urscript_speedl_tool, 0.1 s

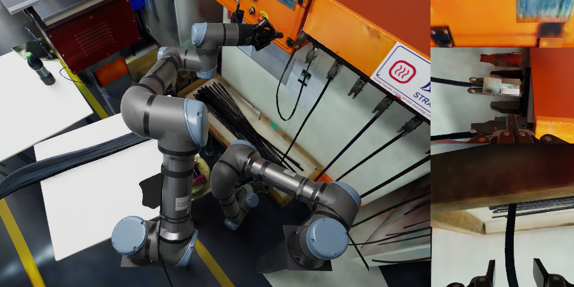R 337 1547 586, 80 35 49, -49 -8 87, 44. L 239 650 816, 98 14 16, 13 -99 2, 0. Camera 1172, 0 88 48, 100 0 0

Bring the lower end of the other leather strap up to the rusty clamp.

speedl(in_tool([0.014, -0.004, 0.042, 0.03, -0.12, 0.02]), a=5) # right
rq_move(126) # right
speedl(in_tool([0.000, 0.000, 0.000, 0.00, 0.00, 0.00]), a=5) # left
rq_move(255) # left
